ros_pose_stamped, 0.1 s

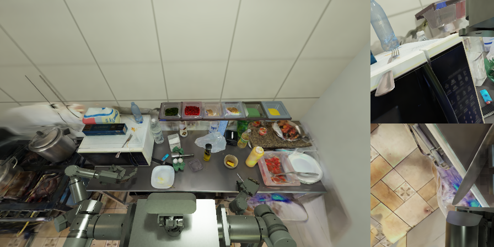R 286 -502 28, -12 -2 -99, -26 97 2, 72, tips -59 -51 145, -79 -133 144, -56 -154 142, -6 -90 63. L 367 437 273, 93 2 -36, 2 -100 -1, 129, tips -62 47 147, -95 192 126, -73 218 120, -11 105 32. Camera -55 -61 1267, 64 3 -77, 2 -100 -3
right_pose: {position: {x: 0.2857, y: -0.5020, z: 0.0277}, orientation: {x: 0.129, y: -0.990, z: 0.000, w: 0.061}}
right_gripper: {position: 0.0722}
right_thumb: {thumb_x: -0.0588, thumb_y: -0.0514, thumb_z: 0.1452}
right_index: {index_x: -0.0787, index_y: -0.1328, index_z: 0.1438}
right_middle: {middle_x: -0.0563, middle_y: -0.1545, middle_z: 0.1423}
right_ring: {ring_x: -0.0056, ring_y: -0.0898, ring_z: 0.0635}
left_pose: {position: {x: 0.3670, y: 0.4366, z: 0.2733}, orientation: {x: -0.825, y: -0.006, z: -0.565, w: 0.010}}
left_gripper: {position: 0.1288}
left_thumb: {thumb_x: -0.0616, thumb_y: 0.0470, thumb_z: 0.1466}
left_index: {index_x: -0.0947, index_y: 0.1918, index_z: 0.1261}
left_middle: {middle_x: -0.0731, middle_y: 0.2181, middle_z: 0.1197}
left_ring: {ring_x: -0.0111, ring_y: 0.1048, ring_z: 0.0322}

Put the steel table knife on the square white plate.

right_pose: {position: {x: 0.2818, y: -0.4951, z: 0.0268}, orientation: {x: 0.099, y: -0.993, z: -0.007, w: 0.062}}
right_gripper: {position: 0.0749}
right_thumb: {thumb_x: -0.0587, thumb_y: -0.0520, thumb_z: 0.1449}
right_index: {index_x: -0.0784, index_y: -0.1323, index_z: 0.1436}
right_middle: {middle_x: -0.0560, middle_y: -0.1539, middle_z: 0.1422}
right_ring: {ring_x: -0.0055, ring_y: -0.0899, ring_z: 0.0638}
left_pose: {position: {x: 0.3670, y: 0.4367, z: 0.2731}, orientation: {x: -0.825, y: -0.006, z: -0.565, w: 0.010}}
left_gripper: {position: 0.1290}
left_middle: {middle_x: -0.0737, middle_y: 0.2189, middle_z: 0.1193}
